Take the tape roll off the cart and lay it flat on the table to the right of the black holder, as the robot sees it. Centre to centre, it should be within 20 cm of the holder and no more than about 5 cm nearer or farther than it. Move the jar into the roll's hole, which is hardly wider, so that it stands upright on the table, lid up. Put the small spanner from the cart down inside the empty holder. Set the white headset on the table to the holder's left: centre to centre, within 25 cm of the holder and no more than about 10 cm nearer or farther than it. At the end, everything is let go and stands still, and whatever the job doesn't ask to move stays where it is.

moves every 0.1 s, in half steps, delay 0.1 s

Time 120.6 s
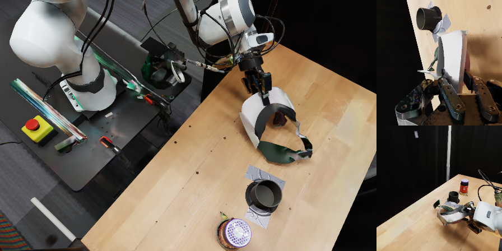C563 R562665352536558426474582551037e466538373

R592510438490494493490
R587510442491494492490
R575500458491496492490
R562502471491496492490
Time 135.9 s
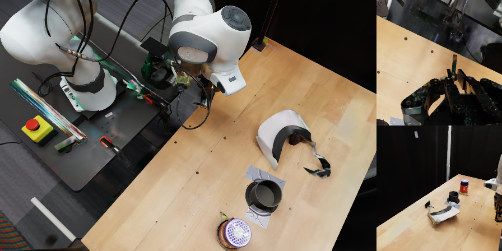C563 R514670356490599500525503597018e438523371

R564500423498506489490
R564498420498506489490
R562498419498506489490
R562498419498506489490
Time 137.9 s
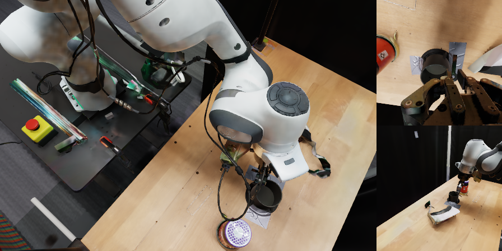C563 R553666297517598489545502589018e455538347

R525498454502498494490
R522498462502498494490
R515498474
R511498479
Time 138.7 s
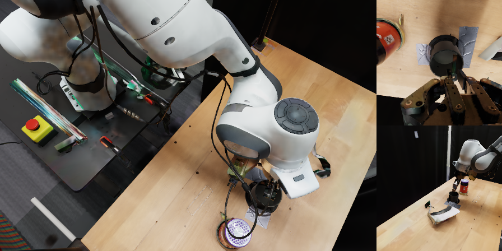C563 R557666290519597488546502589018e457541344

R508498481
R504498486
R503498492
R503498495
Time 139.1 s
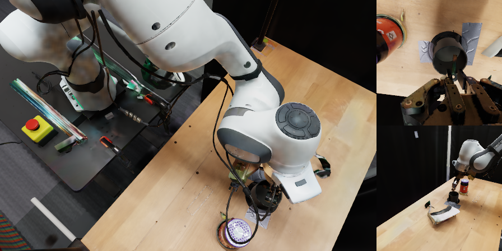C563 R558666288520597488546502589018e458542343

R502496497
R502496497
hold
hold
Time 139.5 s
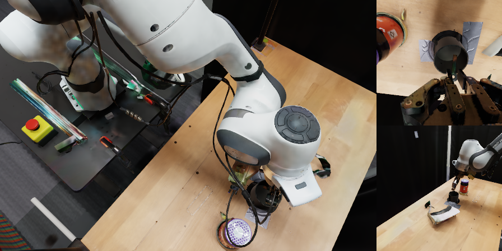C563 R558666287521597489546500589018e458542343

R502500504
R502502504
hold
hold
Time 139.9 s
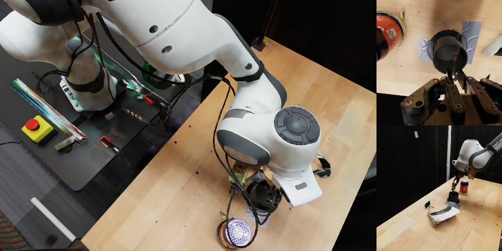C563 R558666287522597490545499589018e458542342

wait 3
R498520499497502501490
R498540496
R498558496
R496566495
R497554493
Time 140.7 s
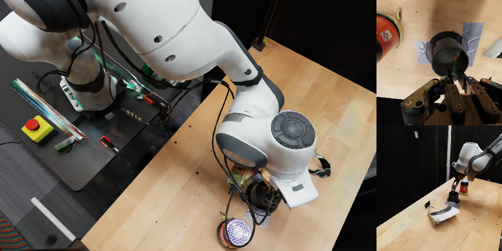C563 R558672288522597491545498589018e459545340

R499544494
R502532494494502501490
R502526494493500503490
R502522494493500503490
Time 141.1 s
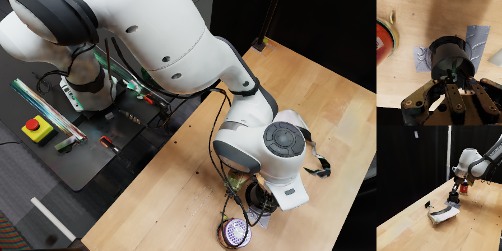C563 R558678288522597491546498589018e462548339

R502520494493502503490
R500520493494502501490
R500520493494502501490
R500518493494502501490
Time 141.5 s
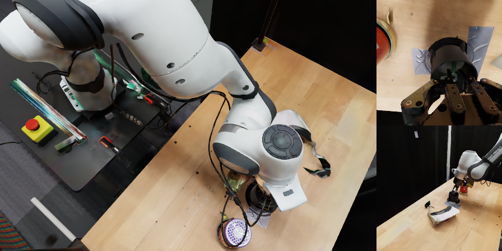C563 R558681288522597491546498589018e463550338

R500514493494502501490
R500508493493502503514
R502504494493502503508
R500502496493502503508
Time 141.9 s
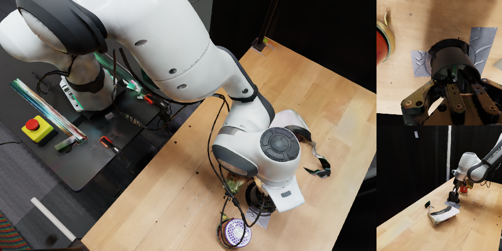C563 R558683287522597491546498589026e464551338

R500500496
R499500494
hold
hold
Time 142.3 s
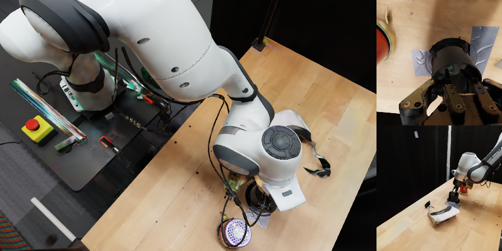C563 R558683287521597489546500589025e464551338

hold
hold
hold
hold
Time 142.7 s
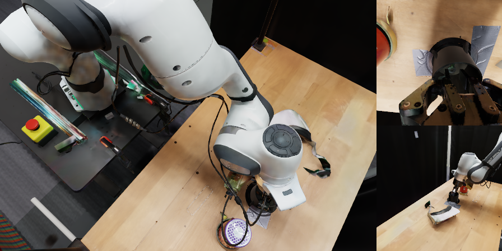C563 R558682286521597487547501588025e464550339

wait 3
R499472502
R501442503503498499500
R497412505
R491392511505498503500
R477370521510504511500
R466358530514510519500
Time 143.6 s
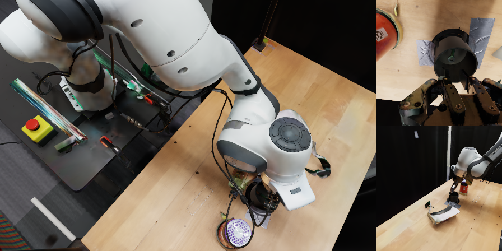C563 R559671285520597487547502588025e461545342

R459350540520514525540
R456348546523514527540
R468392541519510519540
R481438533512506510540
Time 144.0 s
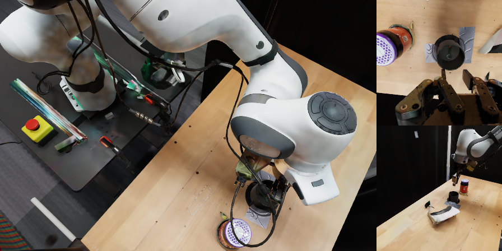C563 R554650288508599492552503585047e455538347

R489480528509502504540
R491502525509502504532
R492506523508500503524
R493504522509500501515
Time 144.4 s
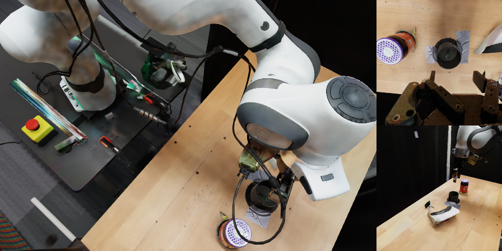C563 R553647289506600494553502584085e454536348

R496502517507500500506
R497500512
R497500505
hold
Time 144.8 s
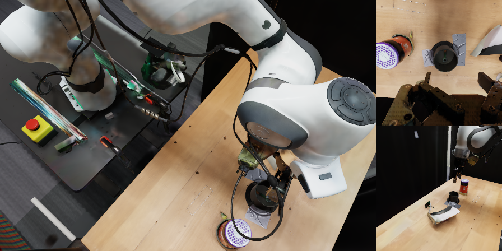C563 R553647291506600496554500584088e454536348

R497498498
R497498498
R497498498
hold
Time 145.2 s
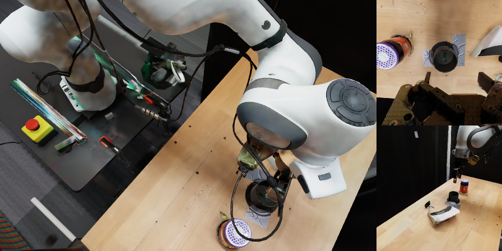C563 R553647291506600497553500585088e454536348

hold
hold
hold
hold
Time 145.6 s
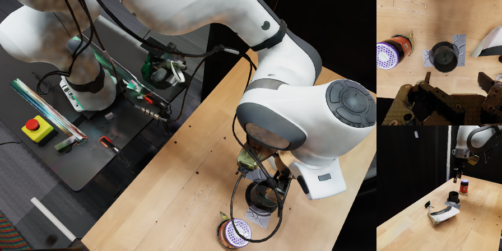C563 R553647291506600497553500585088e454536348

hold
hold
hold
hold
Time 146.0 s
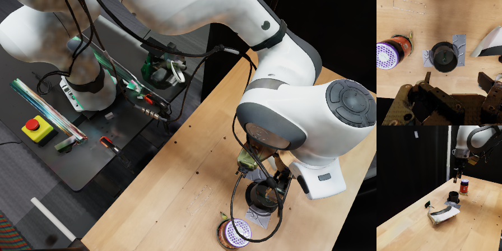C563 R553647291506600497553500585088e453536348

hold
hold
hold
hold
